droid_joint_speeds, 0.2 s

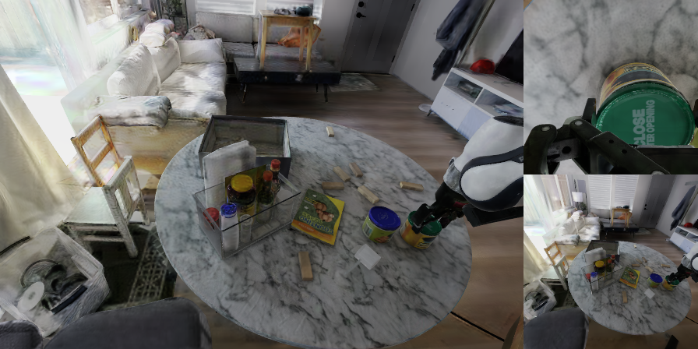R joints -17 10 -8 -145 4 157 -4, 421 -203 58, 1 -2 -100, 42 91 -1, 88. Camera 396 480 596, 56 -53 -63, -64 -77 7

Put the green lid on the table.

[0.00, 0.00, 0.00, 0.01, 0.00, 0.00, 0.00, 0.00]
